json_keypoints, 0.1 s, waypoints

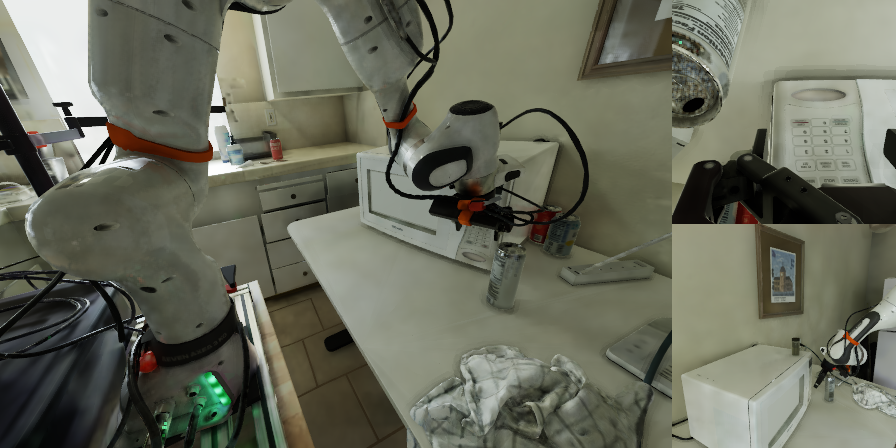R 655 2 140, 40 13 -91, -31 95 0, 89. Camera 96 -384 469, 35 84 -42, 90 -42 -9
{"arm": {"points": [606.8, -13.6, 248.5, 671.7, -49.9, 139.7, 637.8, 53.5, 139.4]}}

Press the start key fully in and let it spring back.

{"arm": {"points": [610.4, -13.7, 248.2, 675.9, -49.9, 139.7, 641.8, 53.4, 139.2]}}
